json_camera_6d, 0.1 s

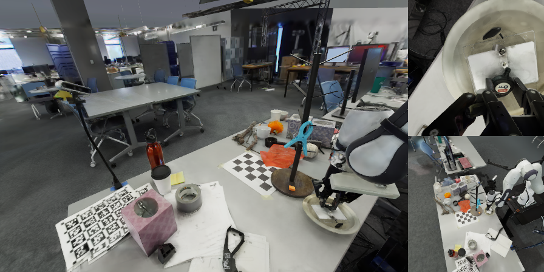R 431 236 573, 3 89 46, -95 -11 28, 31. Camera 542, -7 -89 -45
{"arm": {"position": [0.431, 0.236, 0.573], "rotation": [-0.305, 0.444, -0.843, -0.952, -0.114, 0.285], "gripper": 0.031}}

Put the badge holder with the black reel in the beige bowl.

{"arm": {"position": [0.431, 0.239, 0.576], "rotation": [-0.297, 0.444, -0.845, -0.954, -0.110, 0.277], "gripper": 0.046}}
